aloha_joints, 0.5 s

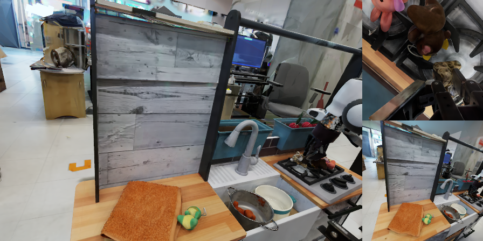R joints -51 72 30 -84 -51 152 -47, 650 -276 171, 18 0 -98, -75 64 -14, 23. Camera 256 483 525, 84 -38 -37, -36 -92 14
[-0.894, 1.252, 0.519, -1.458, -0.890, 2.658, -0.822, 0.26]

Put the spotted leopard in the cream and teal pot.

[-0.744, 0.941, 0.376, -1.875, -1.077, 2.830, -0.272, 0.00]
